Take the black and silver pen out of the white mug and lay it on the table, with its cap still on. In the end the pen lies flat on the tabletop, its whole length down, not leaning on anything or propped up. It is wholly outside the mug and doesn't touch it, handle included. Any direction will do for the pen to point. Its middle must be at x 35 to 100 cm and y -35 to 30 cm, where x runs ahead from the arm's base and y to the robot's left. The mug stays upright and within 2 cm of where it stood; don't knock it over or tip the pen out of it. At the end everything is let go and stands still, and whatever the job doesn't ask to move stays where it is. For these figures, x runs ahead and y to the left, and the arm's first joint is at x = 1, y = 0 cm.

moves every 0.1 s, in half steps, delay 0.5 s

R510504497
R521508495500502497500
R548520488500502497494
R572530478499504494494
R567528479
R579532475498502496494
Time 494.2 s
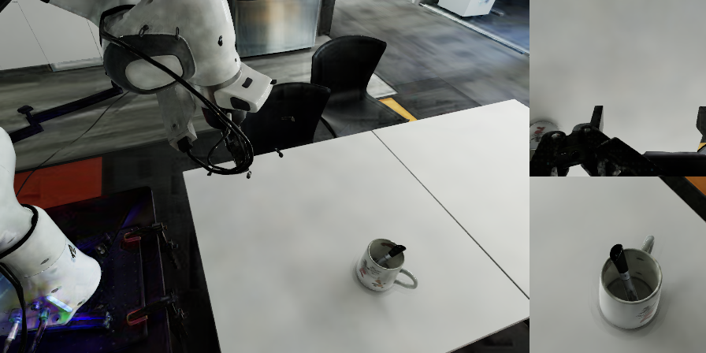C546 R484610370510598516466489593087e374503318

R589532475496502495494
R600534473496502495500
R581528479
R584530479497500498494
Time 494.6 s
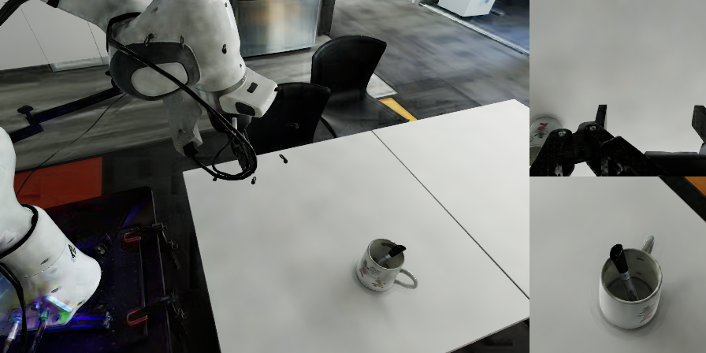C546 R488612369513598516467489594081e377502319

R589532478496502495494
R601534476497502493500
R581528479
R584530479500502497494
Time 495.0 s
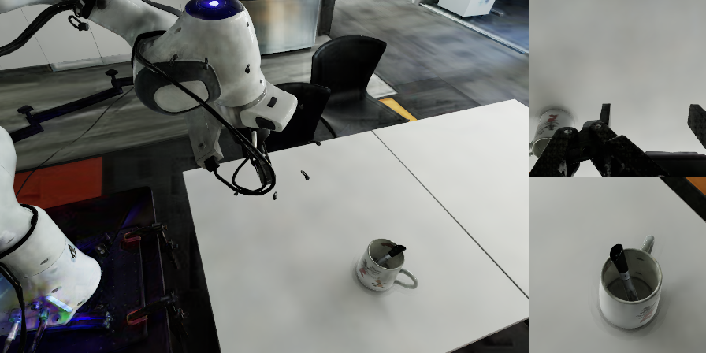C546 R499617365516597515470490595075e387502323

R590532481501502496494
R599534478499502494495
R582528482
R586532480498502496494
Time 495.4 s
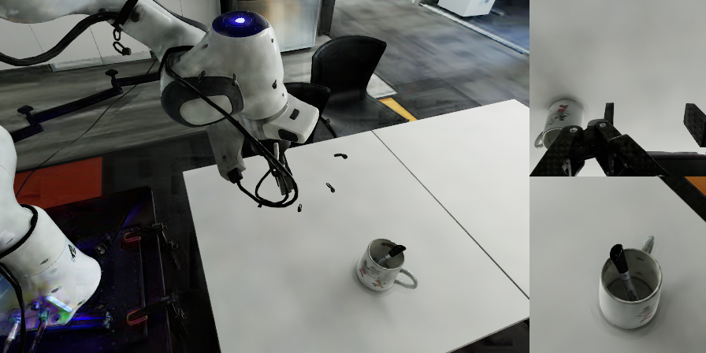C546 R510621362519597513471493595069e397502327

R593534480499502494494
R602536477500504493494
R583530480
R587532478499502494494
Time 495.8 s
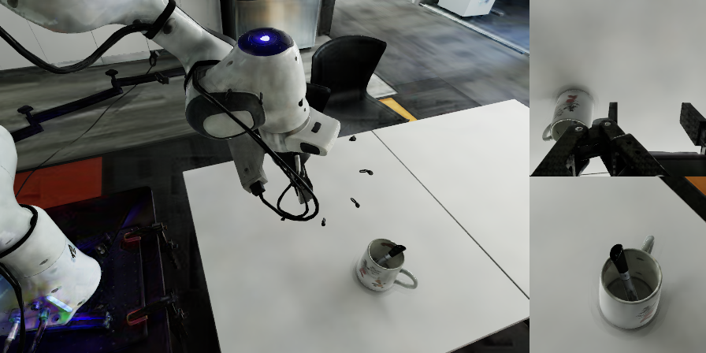C546 R518625360521597513472493596062e405503330

R591534479499502494494
R602536477499502492500
R584528482499502494500
R587532481499502494494
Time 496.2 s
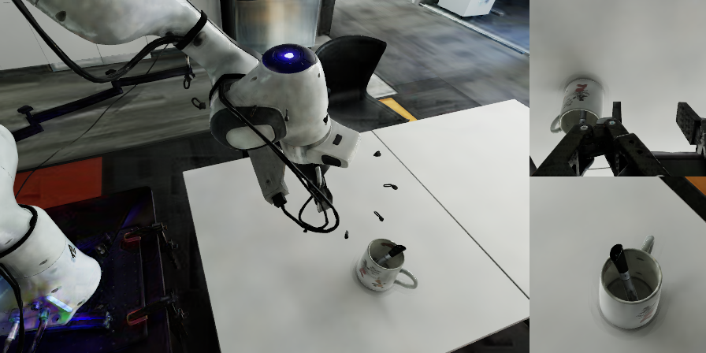C546 R529629357524596512475495597056e415506333

R593534480499502494494
R604536478500502493495
R585530484500500493500
R589534485500502493494
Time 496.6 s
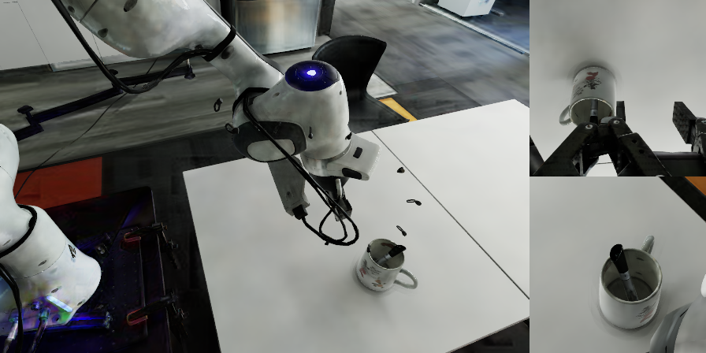C546 R539633354527596510476496597050e423510336

R594534486500502493494
R596534485500502493494
R585530487502500494500
R579528490502500494500
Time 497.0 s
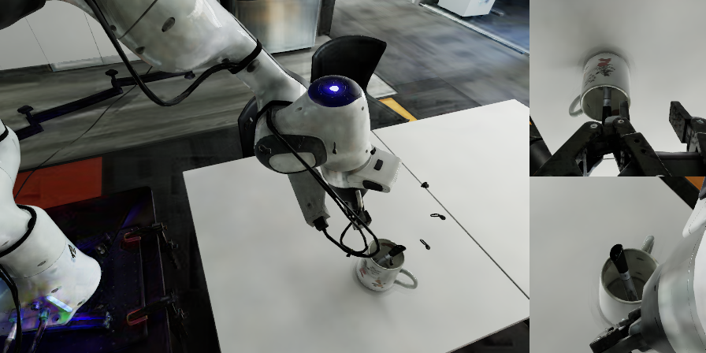C546 R549638350529595509478498598044e431515338

R572524492502500494500
R565520495502500494500
R560518496502500494500
R551516497502500494500
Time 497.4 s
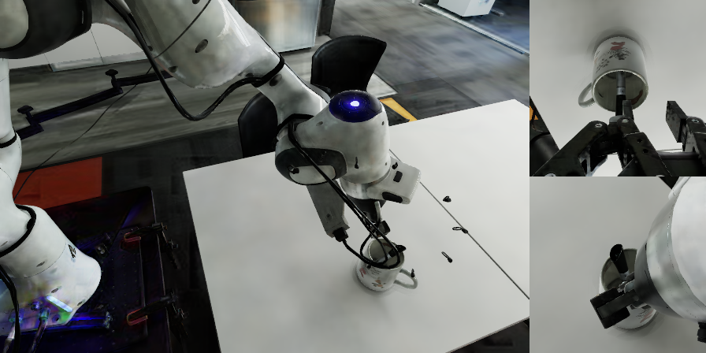C546 R559642347532595507480499598038e439521339

R546512498
R543510499503500495494
R540508499503500495494
R538508498
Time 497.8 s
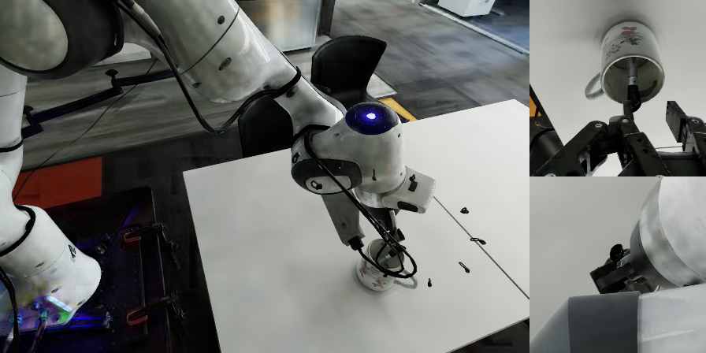C546 R567645345534594506482500598038e445527339

R538508498
R532508500
R526506501
R522504503
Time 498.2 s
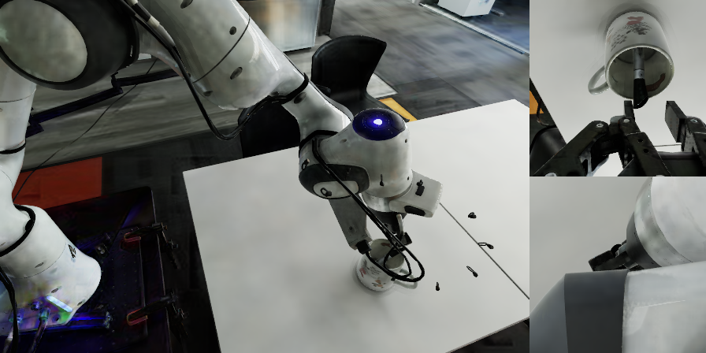C546 R570647345535594505482501598034e447529340

R519502504
R519500504
R516502502
R510502500
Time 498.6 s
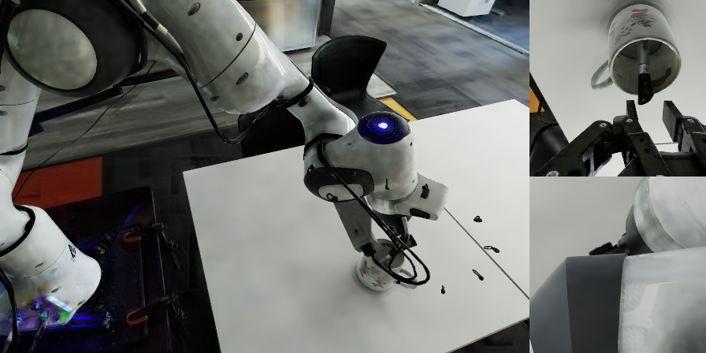C546 R573648344536593505483501598031e449531339

R504502501
hold
hold
hold
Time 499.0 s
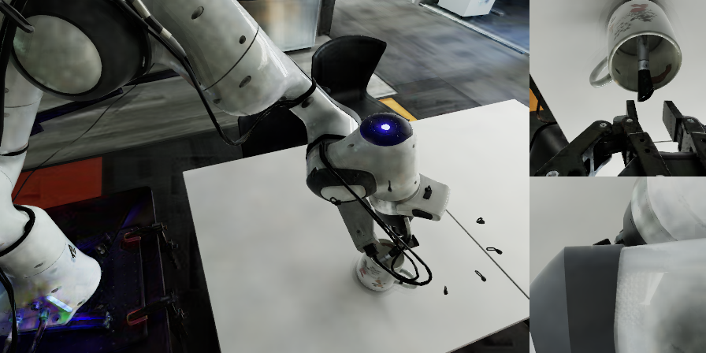C546 R574648344536593506482500598031e450532339

hold
hold
hold
R493508500
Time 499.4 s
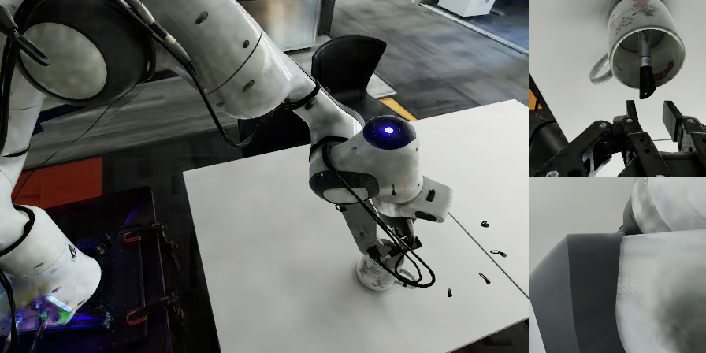C546 R575648344537593507482500598031e451533339

R489516502500496500500
R482538504499494502500
R478558504500492500500
R482572502500494500500
R487574498
R492556497
R500546497
R504536501
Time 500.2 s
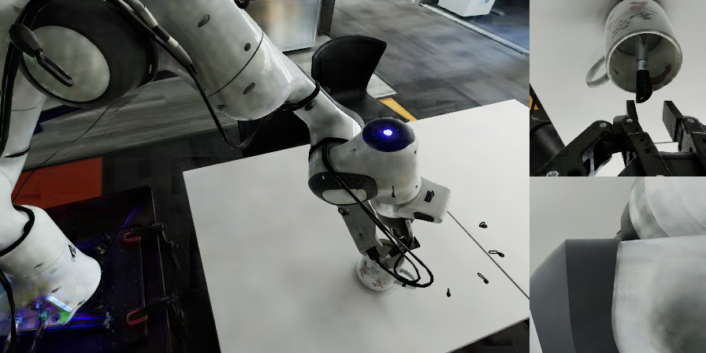C546 R574651345536593508480499598031e451534339

R509526501
R512524501
R514522500
R514520500
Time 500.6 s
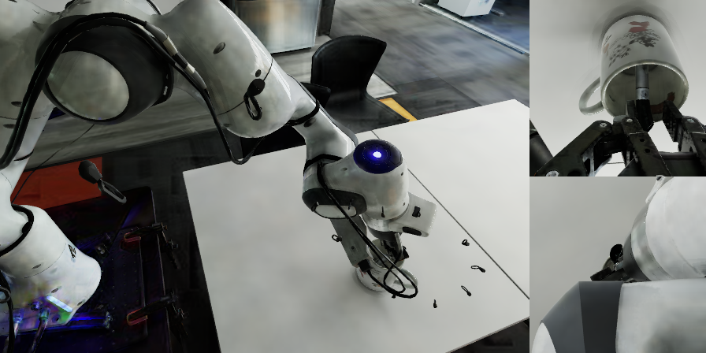C546 R572661345535593509478499597031e454537338

R514516500
R514516500
R513516502
R513516502
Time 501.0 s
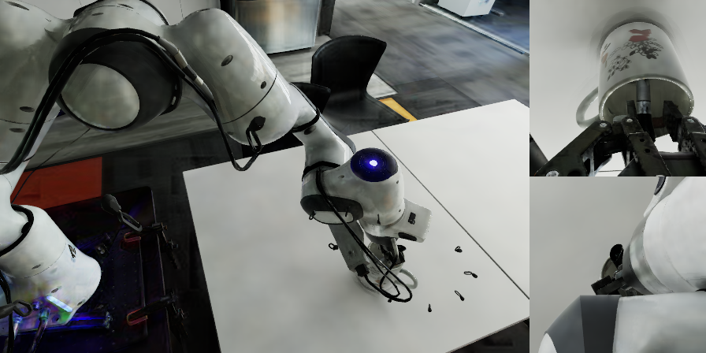C546 R572665345534593509478499597031e456540338

R512514501
R512512501
R510508500
R510504500
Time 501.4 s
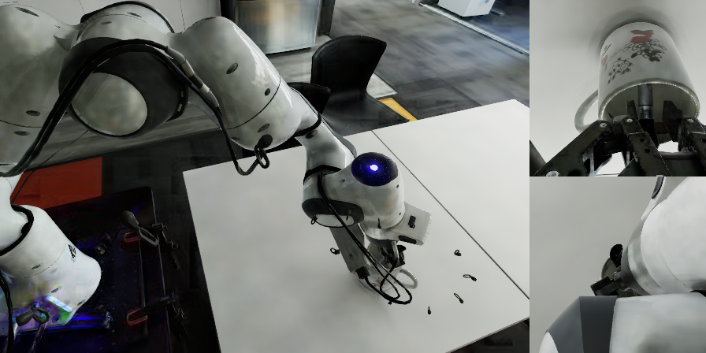C546 R573667346534593509478499597031e457542338

R507502500
R507502500
R504502501
hold
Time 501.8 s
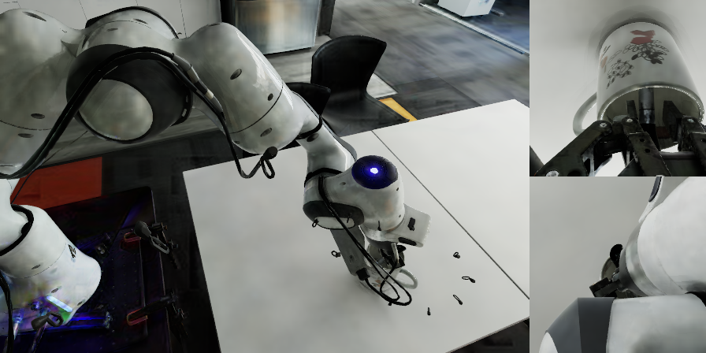C546 R574669346534593509478499597031e458544338

hold
hold
hold
hold
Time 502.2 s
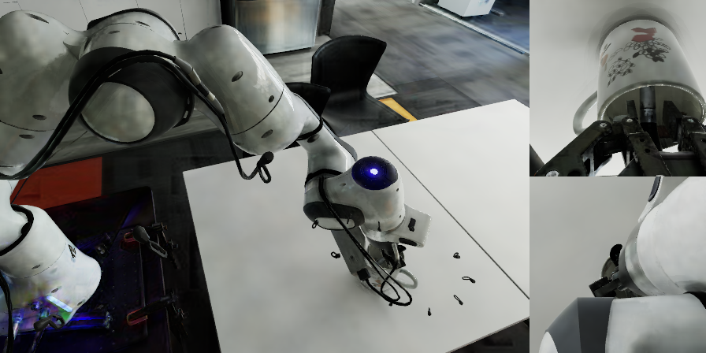C546 R574670346535593509478499597031e458544338

R500500500500500500468
R500500500500500500468
R500500500500500500471
R500500500500500500481
R500500500500500500484
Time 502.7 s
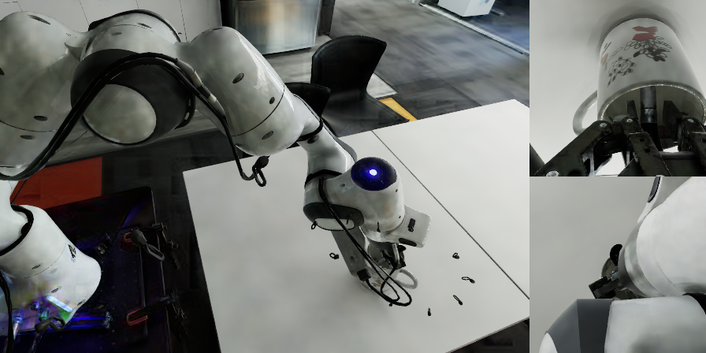C546 R575670346536593509478500597031e459544338

R500500500500500500484
R500492500500500500484
R500486500
R502460501
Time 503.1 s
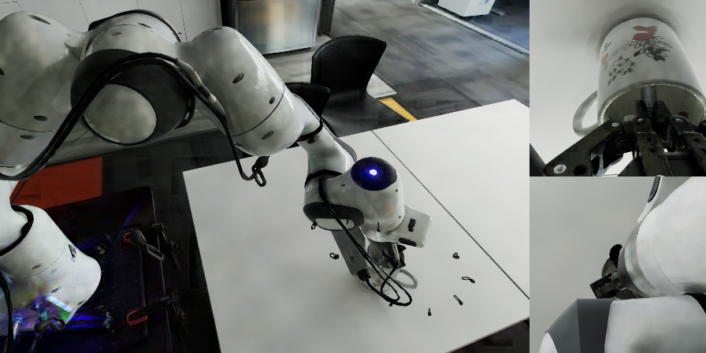C546 R575670346536593509478500597015e458544338

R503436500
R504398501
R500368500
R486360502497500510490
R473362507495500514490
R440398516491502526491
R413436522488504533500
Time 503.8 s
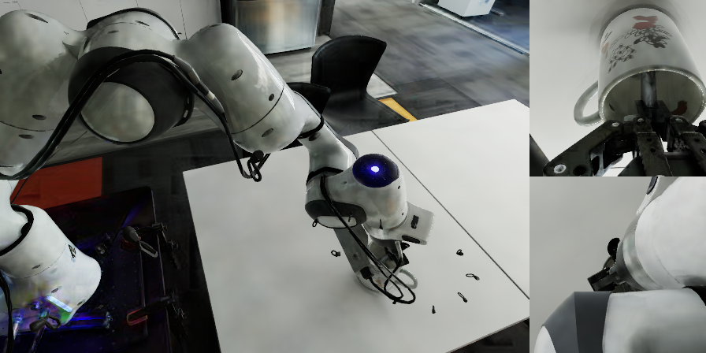C546 R577664346538592509478500597015e457542338

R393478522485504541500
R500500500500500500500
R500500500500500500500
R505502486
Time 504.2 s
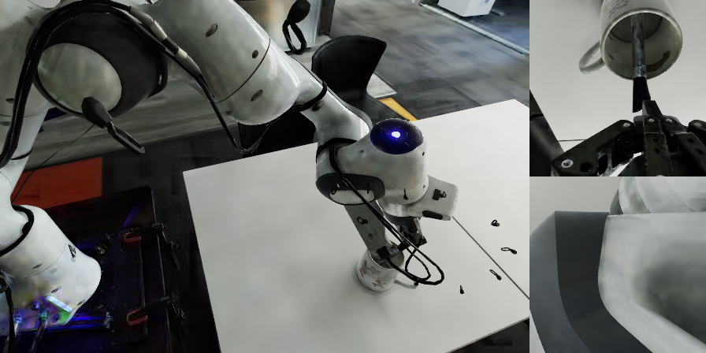C546 R578645348535593511475498597000e452534338

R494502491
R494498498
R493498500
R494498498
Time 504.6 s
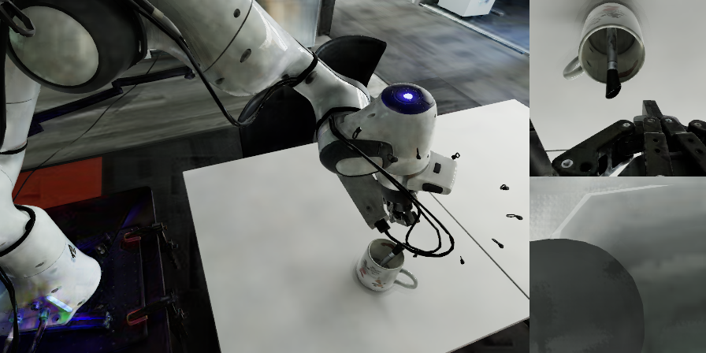C546 R574642353529595510474498596000e448530340

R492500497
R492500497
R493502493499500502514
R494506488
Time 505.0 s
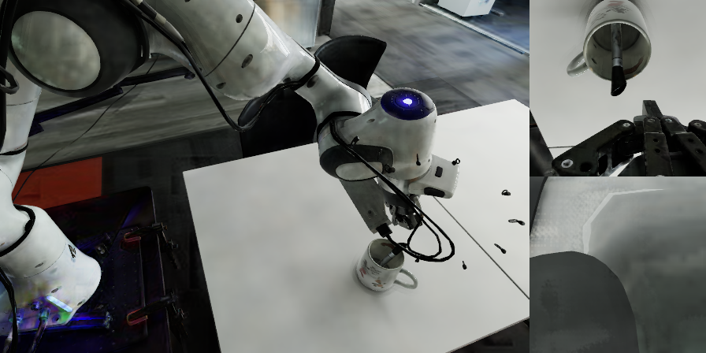C546 R574642352529595510474498597000e449531340

R493516478500502497513
R493524473499500494500
R493526475499500494500
R495526479500500493512
R497522483500500493512
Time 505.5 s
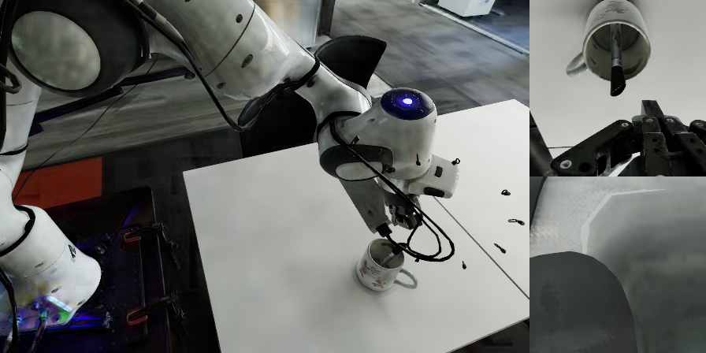C546 R574642352528595510474498597007e449531340

R498518486501500491509
R496518485501500491500
R496514488500500493500
R494514488500500493500
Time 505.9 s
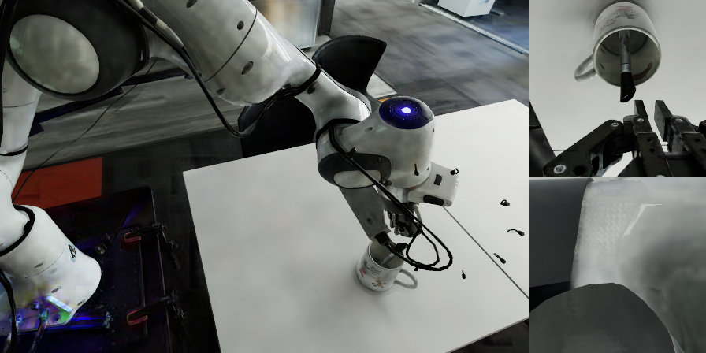C546 R573644349529595509474498597017e449531339

R495514489500500493500
R496512492500500493500
R496508495
R495506497
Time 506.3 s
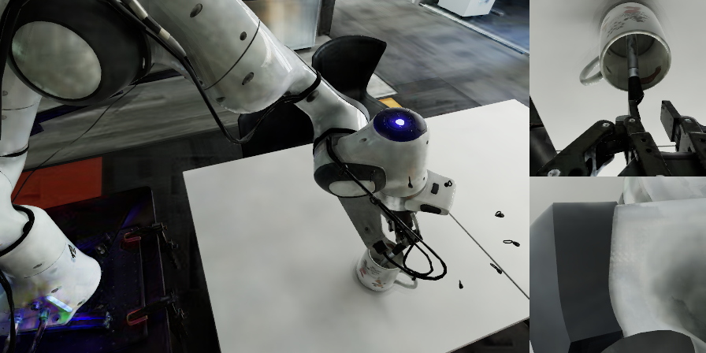C546 R573647346531595509474499597028e450532338

R496504499
R496504499
R496502499
R496502499
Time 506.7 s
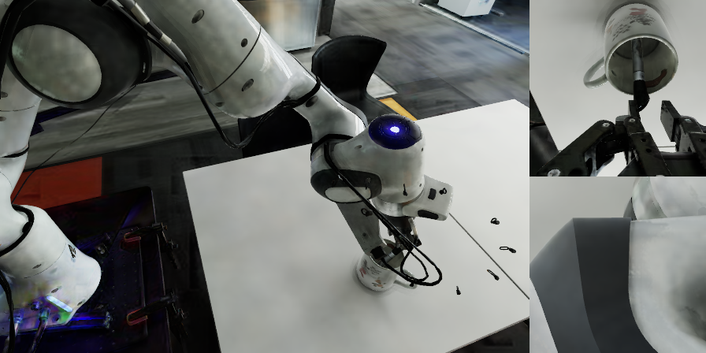C546 R573649345533594509474500597028e450532337

R496500499
hold
R498496499
R498496499
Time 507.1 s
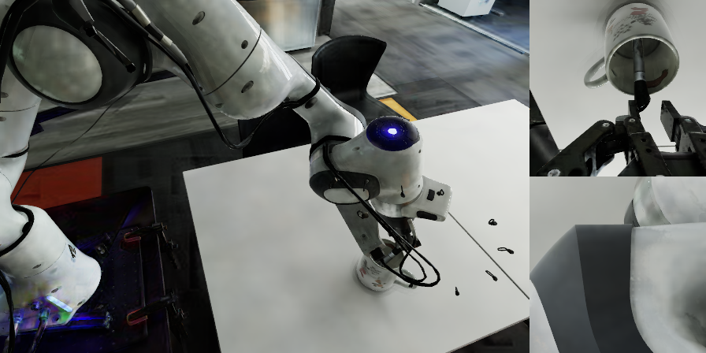C546 R573649345534594509474500597028e450532337

R497496500
R497496500
R497496500
R497496500
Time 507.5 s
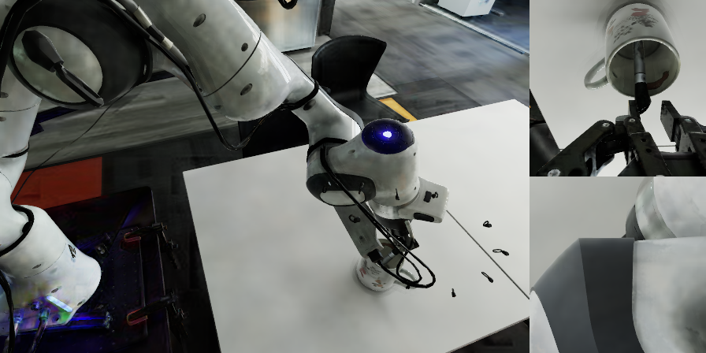C546 R573650345535593509474500597028e450532337

hold
hold
hold
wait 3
R500510500500500500505
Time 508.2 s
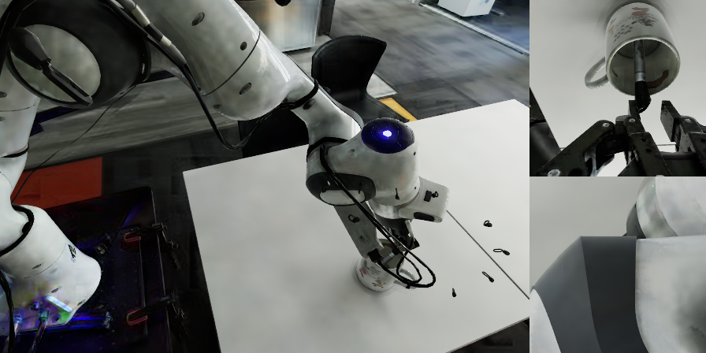C546 R573649345535593509474500597028e450532337

R500518500500498500505
R502540501500496500505
R504558501
R510574500500496497500
R514582500
R517568500
R522558501500498497500
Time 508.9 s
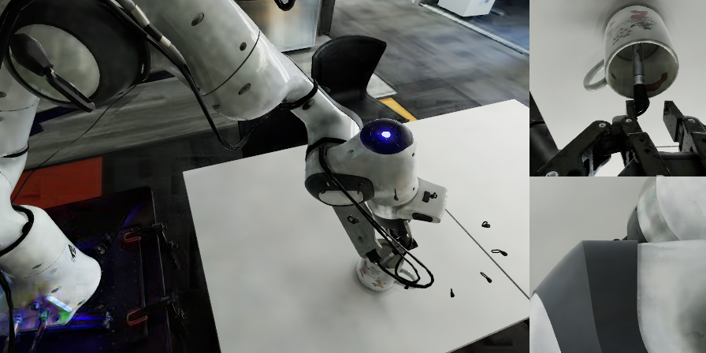C546 R572650345534593510474500597033e450532337

R528548503
R530536502
R533534502
R533532502
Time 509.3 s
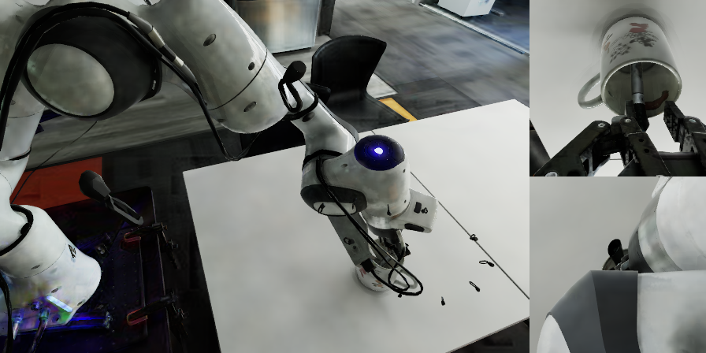C546 R570658345534594511472499596034e453535336

R532532503
R530528502
R530528502
R530530502
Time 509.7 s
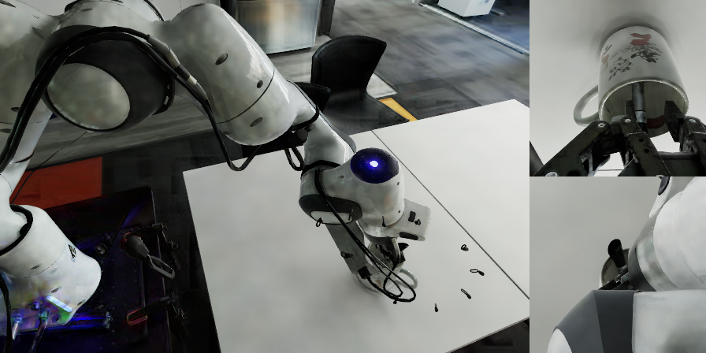C546 R570664345533594511471499596034e455538335

R530528502
R530526502
R528524503
R528520503
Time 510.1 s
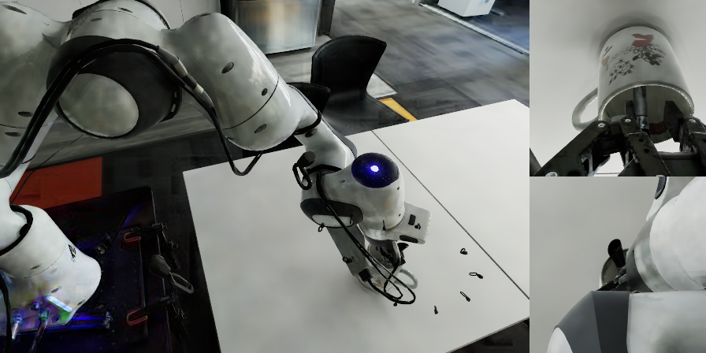C546 R571666345533594511471499596034e456540335

R526516501
R524514500
R524514500
R523514502
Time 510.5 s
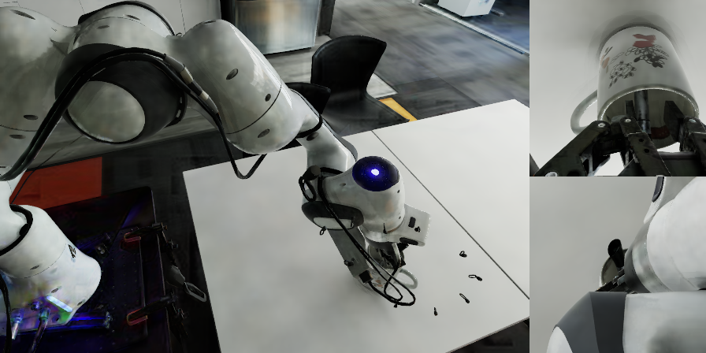C546 R572668346533594511471499596034e457542336

R519514501
R514512500
R509506501
R504500501
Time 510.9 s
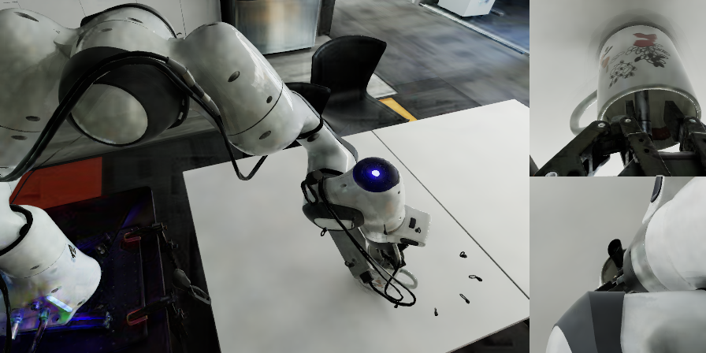C546 R573669346534594511471499596034e458543336

hold
R497496500
R496496499
R496498499
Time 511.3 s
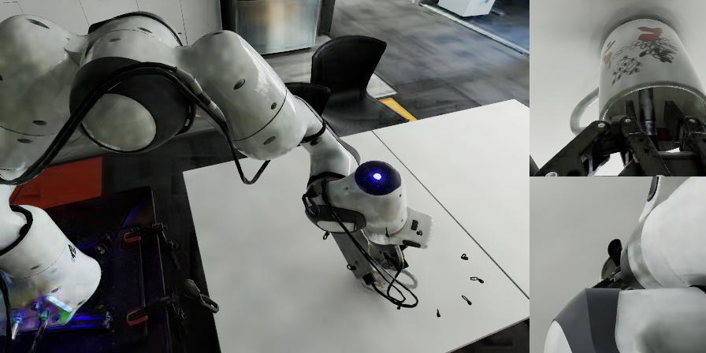C546 R575671346535593511471500596034e459545336

R496498499
R496498499
R496498499
R496498499
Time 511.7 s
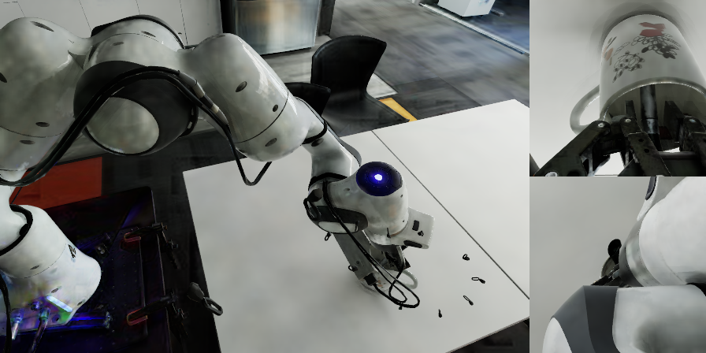C546 R576671346535593511471500596034e460546336

R496498499
R496498499
R496498499
R496498499
R496498499
R496498499
R496498499
R496498499
R496498499500500500465
R496498499500500500465
R497498500500500500469
R497498500500500500479
R500500500500500500485
R500500500500500500485
R502494501500500500485
R502488501
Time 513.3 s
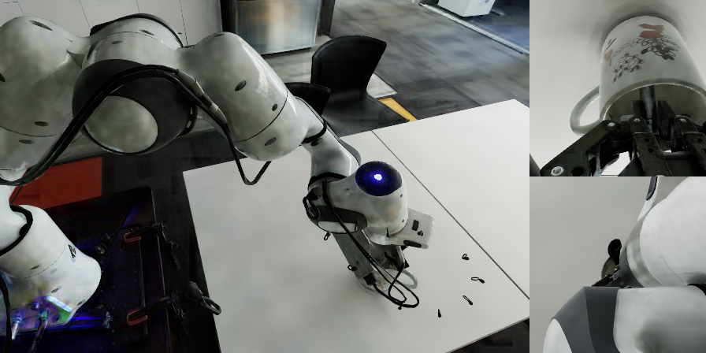C546 R575670346535593511471500596018e459545336

R502466501
R500446500
R497414500
R491390499
R484378498498500506490
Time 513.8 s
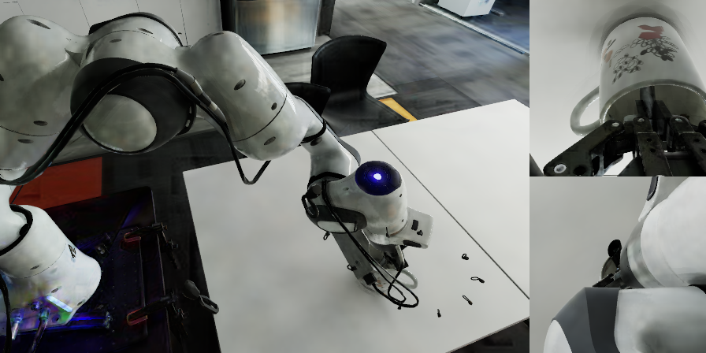C546 R575670346535593511471500596015e459545336

R474374499496500509490
R454402506492502519490
R436430514489502526490
R419472521486504534490
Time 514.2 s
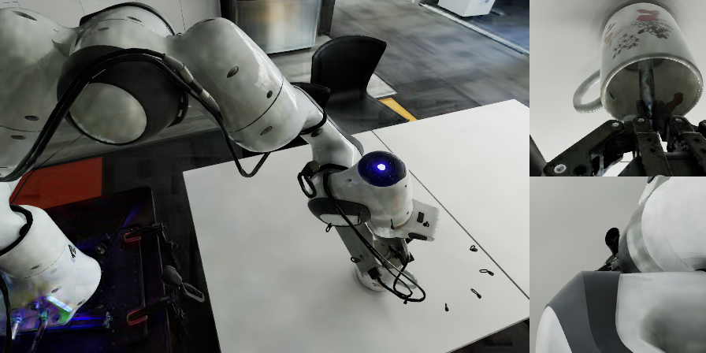C546 R577662346537592512471499596015e457541336

R409502524482506539490
R425516515484506533490
R426524514481506533490
R425524513482506536490
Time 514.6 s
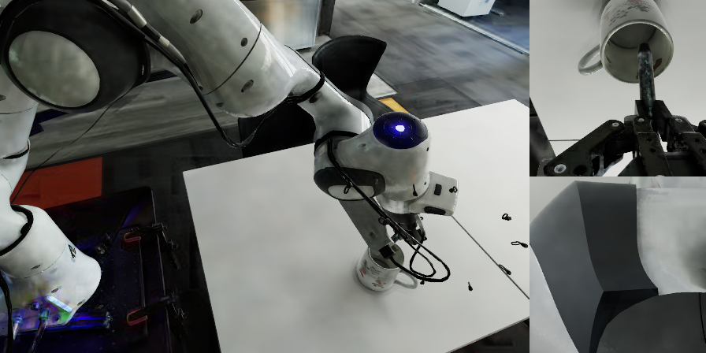C546 R574644347532594513469498595015e450531336

R435518508482506532490
R439520510480506532490
R439524510478506534490
R447524509478506531490
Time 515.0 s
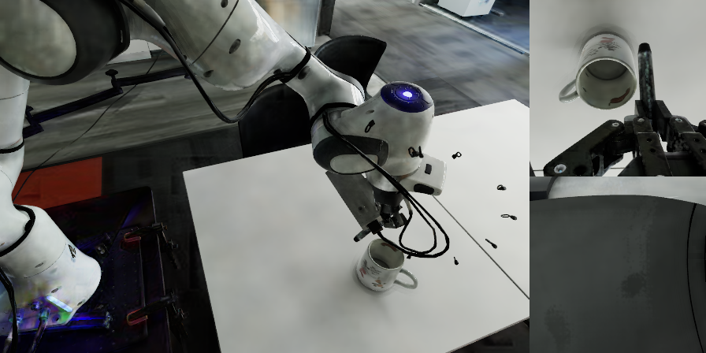C546 R562643353516598509468496595015e445527339

R453536511479506529490
R457550509476506530490
R458558507476504530490
R460568508476504530490
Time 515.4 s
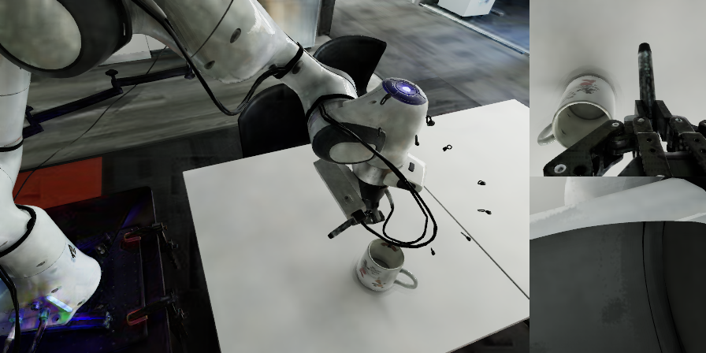C546 R549647357498600505468495595015e445527342

R461574509476504530490
R461576509476504530490
R479558505479504519490
R481558506479504519490
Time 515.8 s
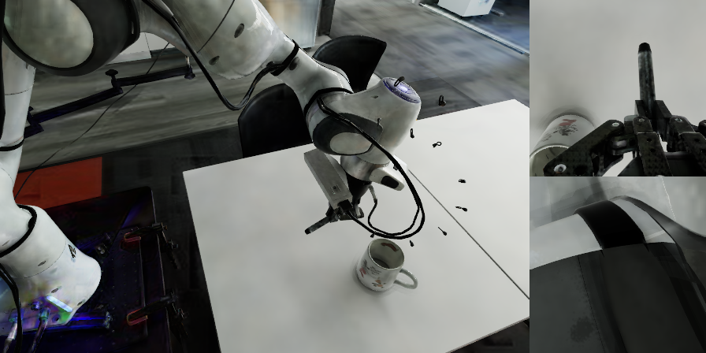C546 R537651361481598500469494595015e445528345

R474560509478504521490
R465566512476504527490
R480556508479502519490
R483562507479502519490
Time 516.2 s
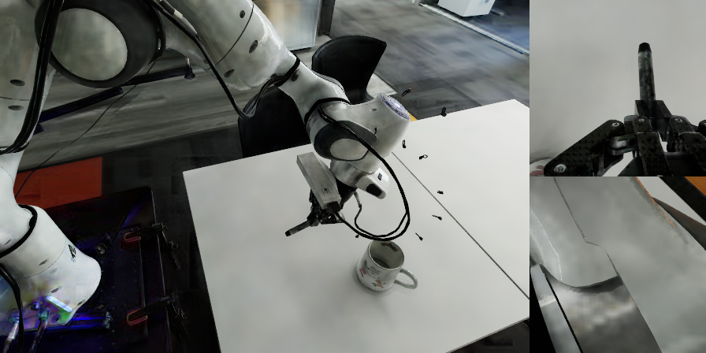C546 R527660365466594495469493595015e449534348

R484562506477502518490
R482560504477504518490
R494548501479502512490
R501546498481502509490
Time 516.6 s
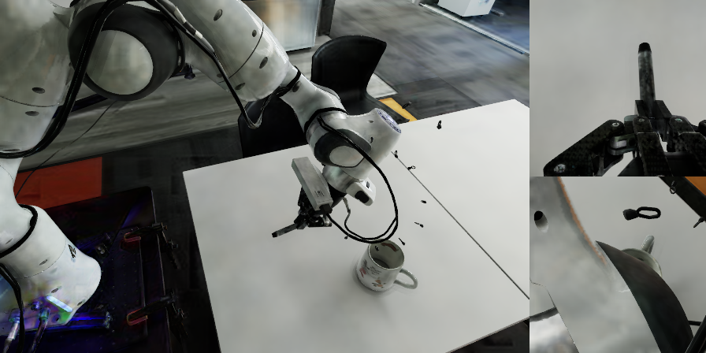C546 R519669368453588491469493595015e453541351

R506542495484502506490
R508538496484504506490
R509536494482504504490
R512528494483504503490
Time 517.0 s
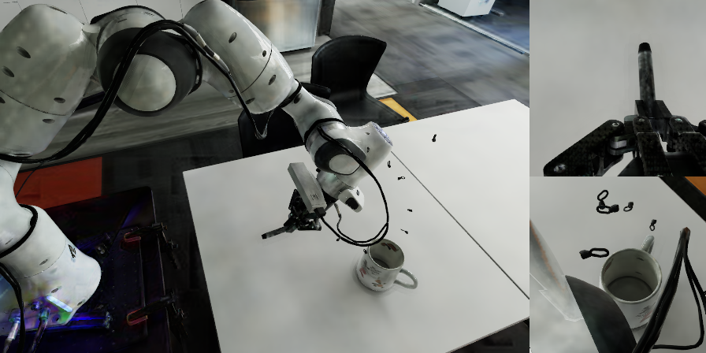C546 R513675370446583489470493595015e456547354

R515528493484504501490
R516526492486504500490
R516528492487504498490
R516526492487504498490
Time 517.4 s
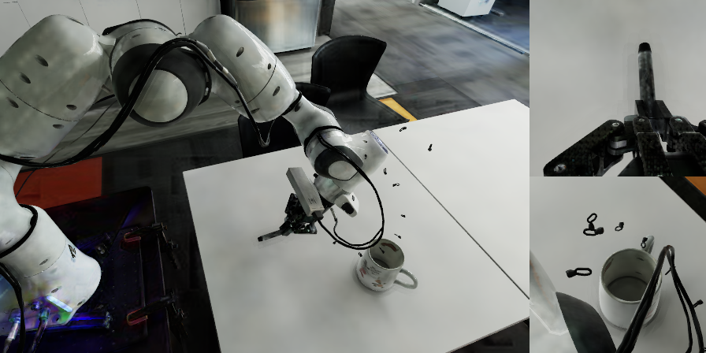C546 R511681371442581487469494595015e458553355

R517526493487504498490
R519528494487504498490
R519524494487504498490
R519522494487504498490
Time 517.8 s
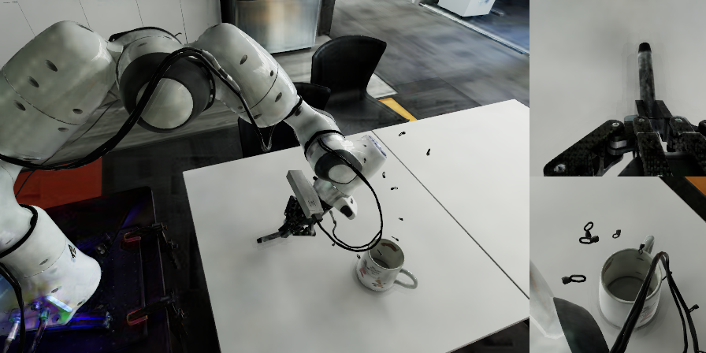C546 R511683371441580486470494595015e458555355

R517518493488504496490
R517514493488504496490
R517514493488504496490
R517514493488504496490
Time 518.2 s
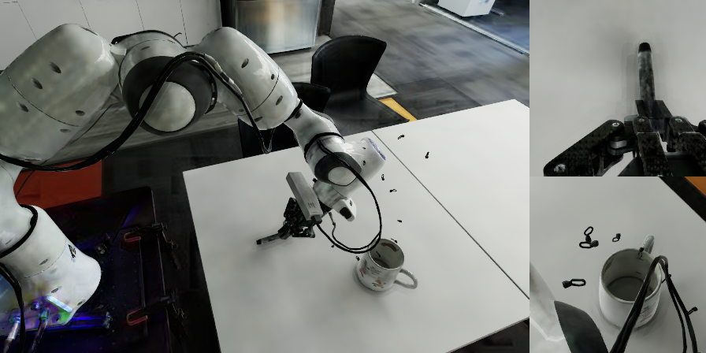C546 R511684371441580486469494595015e459556356

R516512492488502496490
R513510492491500499490
R511506495494500498490
R507506497
